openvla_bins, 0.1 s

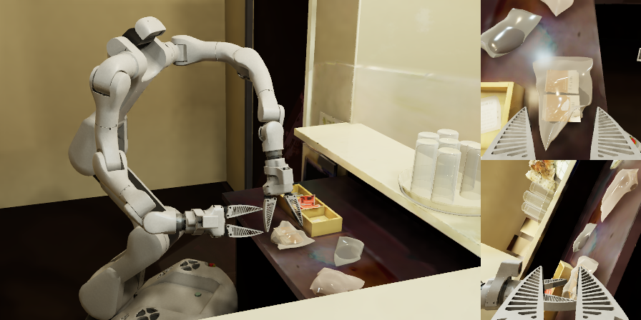R 57 197 1672, 98 1 22, 2 99 -11, 63. L 153 232 1807, 13 99 -2, -93 12 -34, 119. Camera 870, 0 -94 -34

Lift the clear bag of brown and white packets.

130 127 132 141 125 128 139 128 130 129 128 128 128 254
